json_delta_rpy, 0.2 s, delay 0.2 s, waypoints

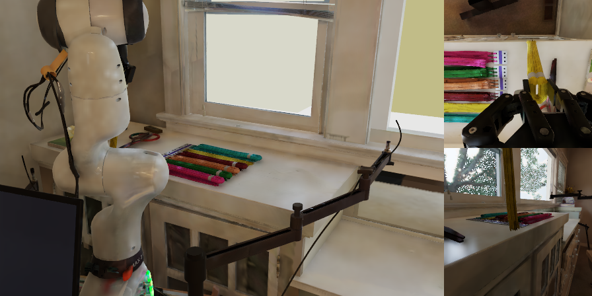R 464 216 246, -1 -1 -100, 26 97 -1, 30. Camera -790 -459 513, 92 24 -32, 25 -97 1

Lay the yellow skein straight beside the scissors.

{"arm": {"position": {"x": 77.1, "y": -19.9, "z": -81.7}, "rotation": {"roll": 0.5, "pitch": -0.5, "yaw": -1.7}, "grip": 0.01}}
